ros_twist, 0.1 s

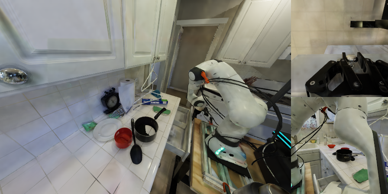R 125 -402 -135, 5 -1 -100, -2 100 -1, 32. Camera 321 561 584, 39 -76 -51, -87 -49 7

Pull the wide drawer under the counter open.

twist: {linear: {x: -0.006, y: 0.002, z: 0.001}, angular: {x: -0.02, y: -0.02, z: -0.01}}
gripper: {position: 0.000}
